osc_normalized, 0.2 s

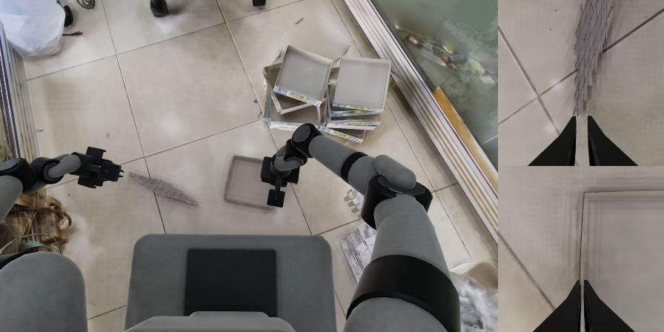R 356 -116 26, -21 1 -98, 16 99 -2, 2. L 362 335 83, 7 -50 -86, -96 20 -19, 10. Camera 123 -39 944, 30 1 -95, 2 -100 0

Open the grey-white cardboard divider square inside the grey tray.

[0.001, 0.002, 0.002, 0.000, 0.000, 0.000, 0.98, 0.000, 0.000, 0.000, 0.000, 0.000, 0.000, 0.78]
